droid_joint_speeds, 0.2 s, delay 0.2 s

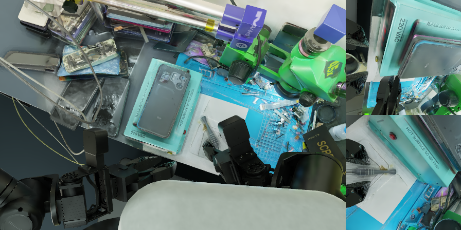R joints -12 -36 47 -131 -70 67 -45, 285 -16 20, 39 35 -85, 68 -73 0, 31. L joints 128 114 37 -138 80 -48 32, 186 84 51, 54 -54 -64, 0 -77 64, 48. Camera 151 55 838, 19 6 -98, 32 -95 0

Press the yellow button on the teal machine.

[-0.21, -0.24, 0.23, -0.14, 0.47, -0.13, 0.79, 0.65, 0.00, 0.01, 0.00, 0.01, 0.00, 0.00, 0.00, 1.00]
